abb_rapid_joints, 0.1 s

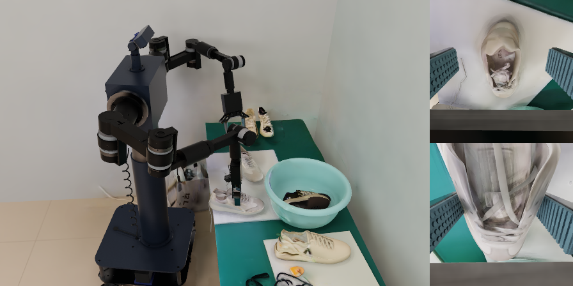R joints -6 56 -81 82 83 -132, 459 -233 79, 8 -1 -100, 1 100 -1, 72. L joints -3 37 -103 85 -73 13, 423 183 153, 17 -29 -94, 88 47 2, 84. Camera 491 -1561 1277, -8 82 -56, 99 10 0
T_ROB_R: MoveAbsJ [-6.3,56.4,-80.9,81.7,82.8,-132.0], vmax, fine, tool0;
T_ROB_R: g_MoveTo 72.2;
T_ROB_L: MoveAbsJ [-2.8,36.6,-102.7,84.7,-72.7,12.9], vmax, fine, tool0;
T_ROB_L: g_MoveTo 84.4;

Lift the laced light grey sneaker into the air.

T_ROB_R: MoveAbsJ [-6.0,56.5,-81.1,81.7,82.8,-131.4], vmax, fine, tool0;
T_ROB_R: g_MoveTo 31.8;
T_ROB_L: MoveAbsJ [0.6,37.3,-104.1,88.6,-68.0,5.4], vmax, fine, tool0;
